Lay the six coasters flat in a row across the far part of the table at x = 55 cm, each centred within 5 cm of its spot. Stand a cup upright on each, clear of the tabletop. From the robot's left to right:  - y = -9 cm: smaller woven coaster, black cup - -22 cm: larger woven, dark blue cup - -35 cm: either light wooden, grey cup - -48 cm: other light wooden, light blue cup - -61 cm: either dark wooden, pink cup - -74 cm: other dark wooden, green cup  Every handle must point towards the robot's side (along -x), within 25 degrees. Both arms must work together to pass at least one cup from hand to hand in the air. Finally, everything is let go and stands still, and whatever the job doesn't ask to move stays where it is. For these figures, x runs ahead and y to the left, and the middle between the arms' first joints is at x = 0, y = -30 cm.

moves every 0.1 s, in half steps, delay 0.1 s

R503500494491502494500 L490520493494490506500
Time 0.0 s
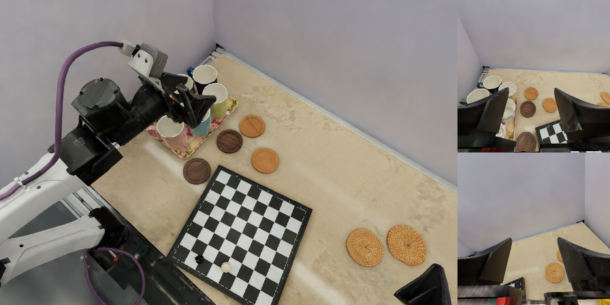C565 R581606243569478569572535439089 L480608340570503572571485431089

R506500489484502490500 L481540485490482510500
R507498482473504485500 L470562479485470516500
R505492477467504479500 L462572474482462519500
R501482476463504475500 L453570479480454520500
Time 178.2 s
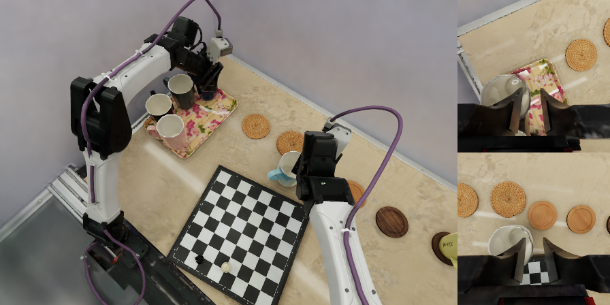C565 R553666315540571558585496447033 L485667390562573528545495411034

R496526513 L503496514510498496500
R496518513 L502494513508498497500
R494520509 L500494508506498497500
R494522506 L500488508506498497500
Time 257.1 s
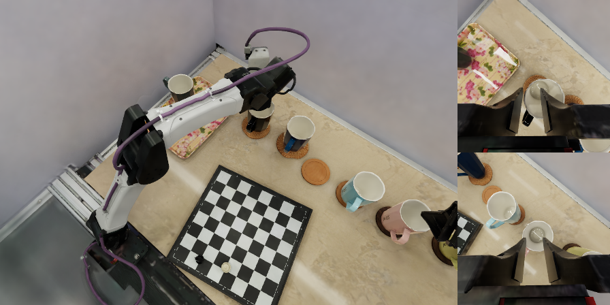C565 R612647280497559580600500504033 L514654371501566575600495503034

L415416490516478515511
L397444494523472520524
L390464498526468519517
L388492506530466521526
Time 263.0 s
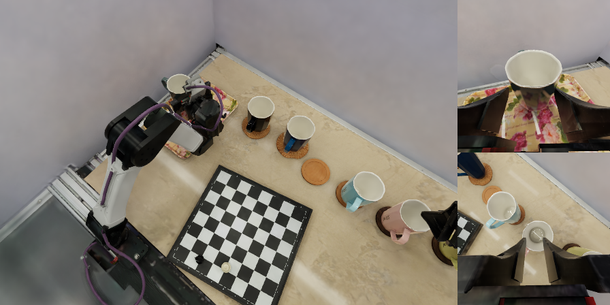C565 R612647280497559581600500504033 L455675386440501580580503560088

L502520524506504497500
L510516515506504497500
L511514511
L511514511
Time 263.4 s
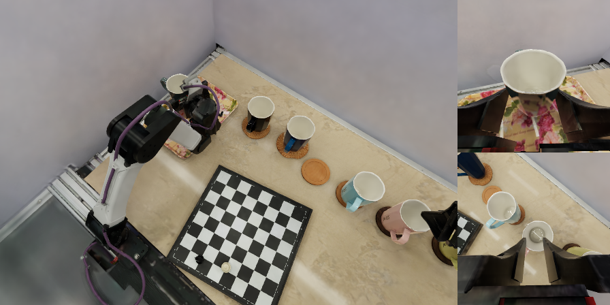C565 R612647280497559581600500504033 L454676388440500580580501560088

L511512511
L509512508500502500470
L506508506499502501470
L503502503500502500478
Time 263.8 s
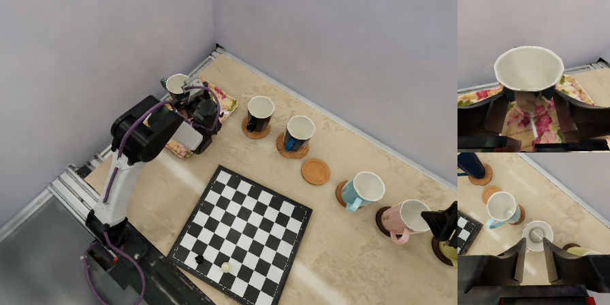C565 R612647280497559581600500504033 L455678389441500580580500559078

L503502503500502500481
L503502503500502500481
L503500503500502500481
hold
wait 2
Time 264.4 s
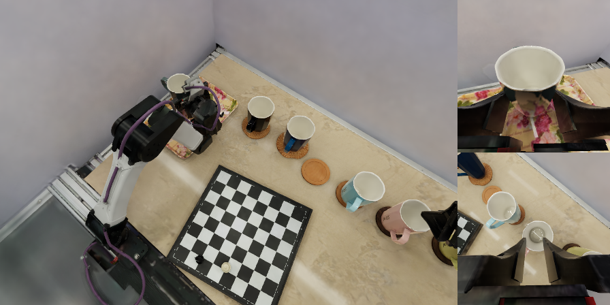C565 R612647280497559581600500504033 L455678389441500581581501559078

hold
L500472500501500499490
L501442501504500496490
L510416493504508496490
L517390483507516496490
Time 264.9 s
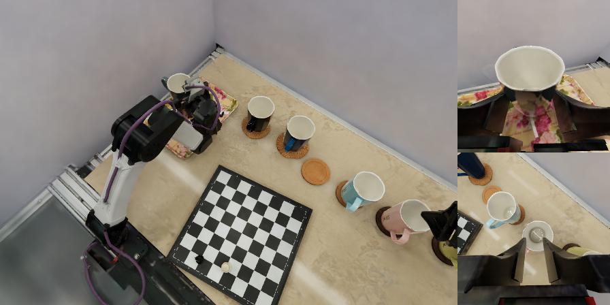C565 R612647280497559581600500504033 L455677389442501582582503558078

L514388480510514493490
L522384466513524490490
L536396451511536491490
L533424452507532496490
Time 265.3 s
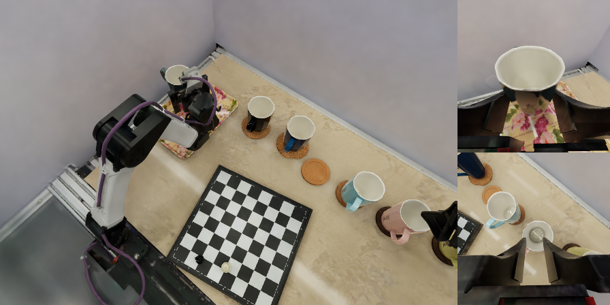C565 R612647280497559581600500504033 L457666387451500587587502549078

L542420451510538493490
L545414451511542491490
L546412439510550493490
L553402431511552489490
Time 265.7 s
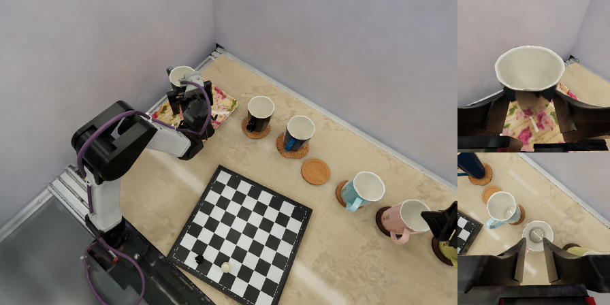C565 R612647280497559581600500504033 L462661380470502595595504530078

L560398433514556486490
L559408431513556487490
L557420430511556489490
L556428429510556490490
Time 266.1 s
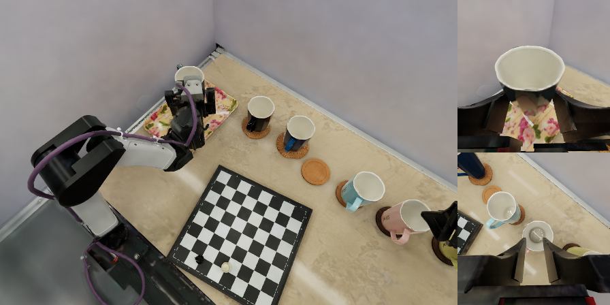C565 R612647280497559581600500504033 L470651371497501600600502503078

L557430427511558489490
L559428426511558489490
L557432424513558487490
L560434422513558487490
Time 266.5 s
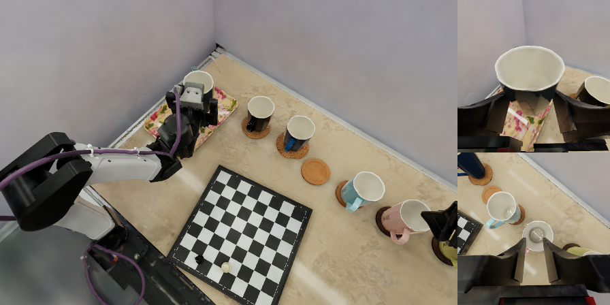C565 R612647280497559581600500504033 L477647361524502597597503476078

L560440419511558486490
L558444417511558486490
L560446416513558484490
L558448414513558484490
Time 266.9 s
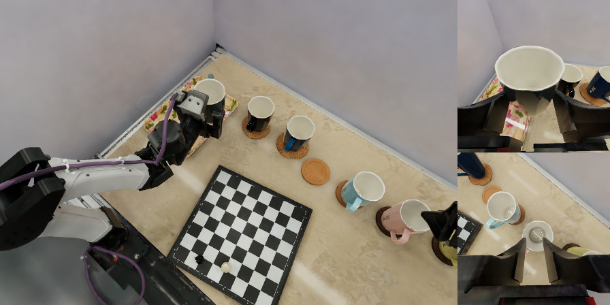C565 R612647280497559581600500504033 L485645351550503587587503450078

L560452413514560483490
L560454410514560483490
R476482505500494500500 L557452413515558481490
R453464510501488499500 L556448414514556480490
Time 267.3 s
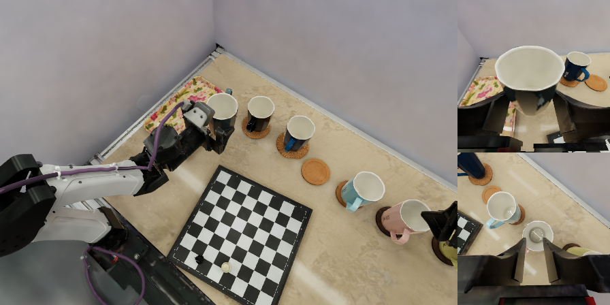C565 R612647280497559581600500504033 L493648341572507569569502428078

R448458511501488499500 L543440430517544477490
R427444515501482499500 L537440436517538477490
R417438517501480499500 L535442439517536477490
R408440517500476500500 L537442439518536476490
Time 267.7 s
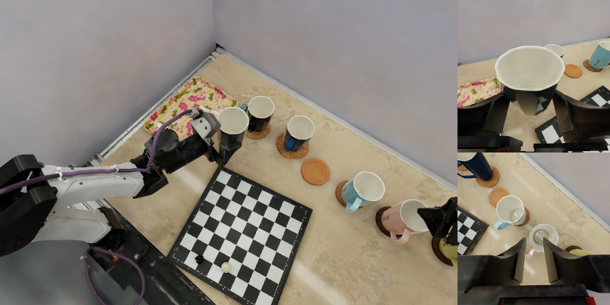C565 R606641282494558581600498509033 L499650332585508553553500415078

R403442514501476501500 L540442439518538476490
R401444512500474503500 L540446439517540477490
R401446510499474504500 L540450439517540477490
R403442511500474503500 L540448439517540477490
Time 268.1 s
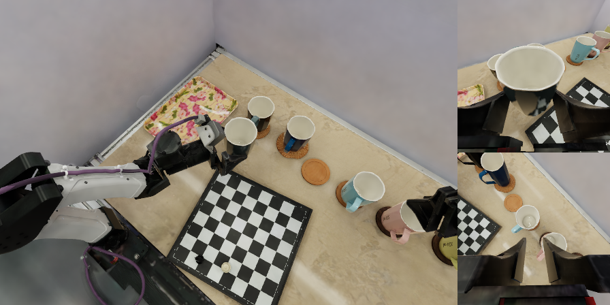C565 R594632285486557581598497519033 L504652325593508536537499407078

R403442508499474504500 L542442440517540474490
R401444504497476506500 L542438440517540474490
R401444504497476506500 L545430443518540473490
R400452505497474506500 L546424444519540471490
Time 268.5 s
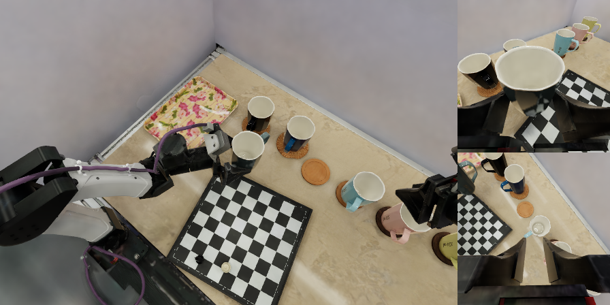C565 R582621288479556580596495529033 L508656317598510518519496402078

R400460505496474507500 L550418446519540471490
R397474508493472507500 L549416447521540470490
R397488514490472507500 L549420447518540470490
R398506518487472507500 L546426447519540471490
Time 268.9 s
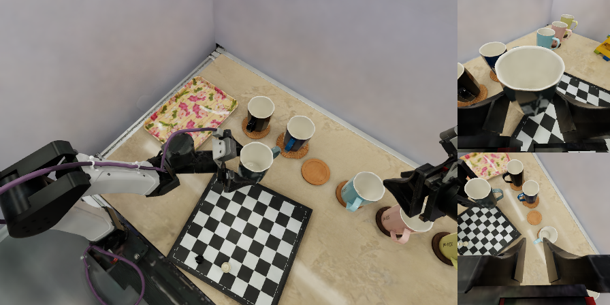C565 R569609289471553580592491539033 L513655310600508500500495400078

R398530524483472509500 L545434446517538474490
R400546525480472509500 L543436444515538476490
R401550527482472507500 L543440444515538476490
R403552528483472503500 L542444446514540477490
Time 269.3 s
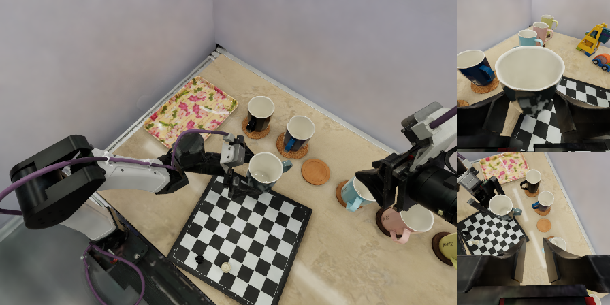C565 R554608293460554574586493551033 L518656302598507482482494402078

R404554529484472502500 L542450446512540479490
R407558529486472500500 L539452446512540479490
R417566531486476500500 L535454450511534480490
R428572528486480500500 L528456457511528480490
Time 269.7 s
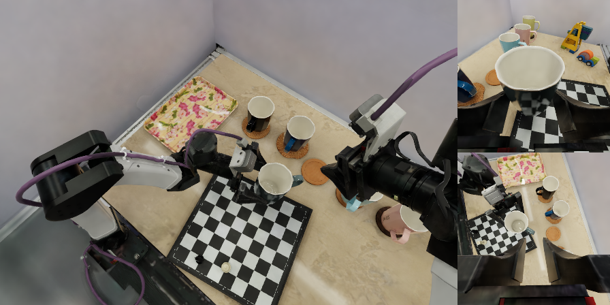C565 R539610296451555567578493563033 L523656296593506464464493407078

R441572526487482499500 L522456466510522482490
R454572527487486499500 L519456474510518482490
R464562526490488496500 L520456480510514482490
R476564524491492497500 L517456486510510482490
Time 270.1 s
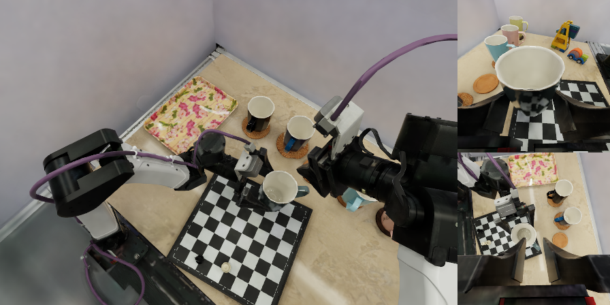C565 R531614298446556562573495568033 L525656292589505455456493411078

R485570521489494497500 L514456489510506482490
R490572518489496497500 L511456491510504482490
R493556516494496497500 L513454493510502482490
R492550514496496496500 L513454493510502482490
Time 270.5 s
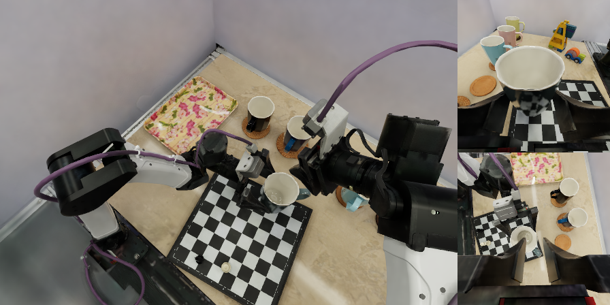C565 R530620299445558560572497570033 L525657291588505453454493412078

R490544510 L514456494510502482490
R489530506 L513456496510500482490
R490522504 L508462500510500484490
R492512500 L504472504506498489490
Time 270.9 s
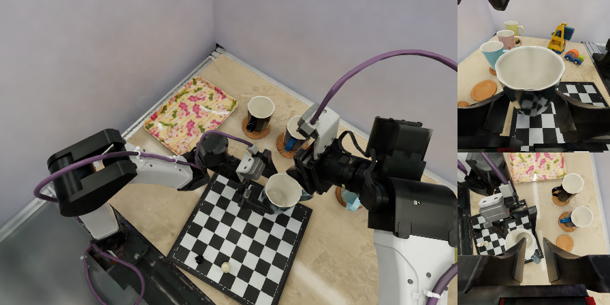C565 R529626301444559558571499570033 L526654290588502452452498412078

R493504499 L501480504504498493490
R493504499 L501484504
R491506497 L500490503
R491508497 L500492503
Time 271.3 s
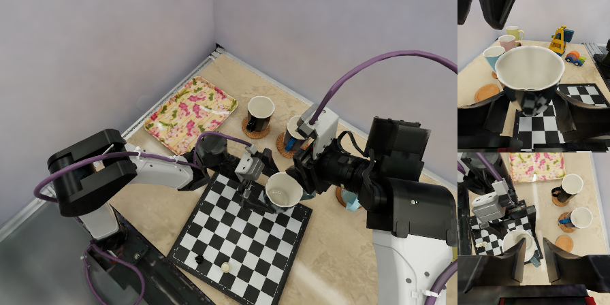C565 R529625301444559559571498570033 L527652290588500452452500412078

R493510496 L500492503
R497506497 L500494503
hold
hold
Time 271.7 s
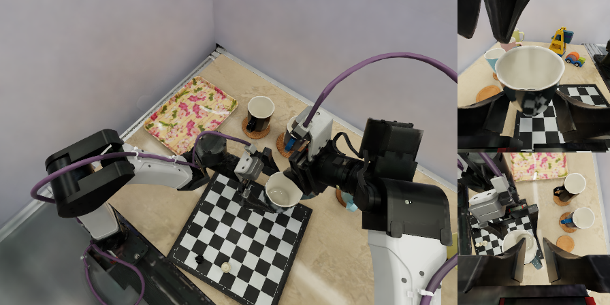C565 R528626300444560558570497571033 L527651290588499452452501412078

L499504501
L499504501
L499504501
L499504501
L499504501
L499504501
L499504501
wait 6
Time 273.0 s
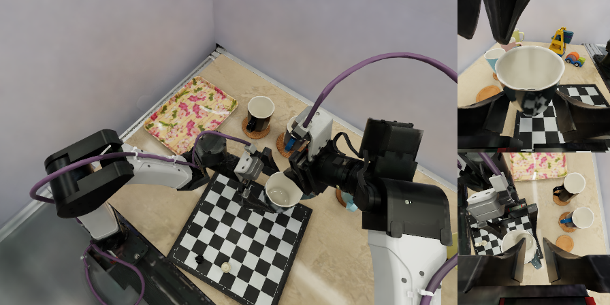C565 R528627301445560558570497571033 L527651290588500452452501412078

hold
hold
hold
hold
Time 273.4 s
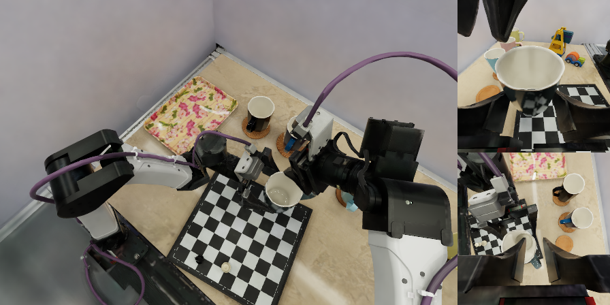C565 R528626301445560558570496571033 L527651290588500452452501412078

hold
R496508499499490501500
R491514497499480501500
R491538497499478501500
R489568500494480503500
R490584499489486506500
